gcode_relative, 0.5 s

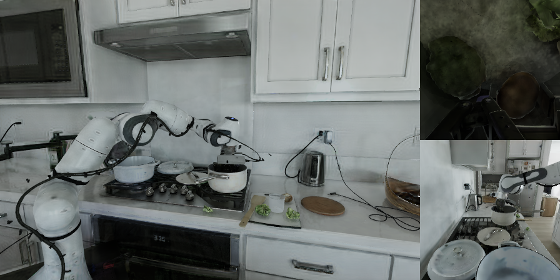R 741 98 74, 7 24 -97, -86 50 6, 47. Camera 52 -815 476, 54 83 -16, 84 -55 -1

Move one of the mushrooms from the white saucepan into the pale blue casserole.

G91 G1 X0.2 Y1.0 Z-2.8 A-0.4 B0.3 C0.0 S46.9
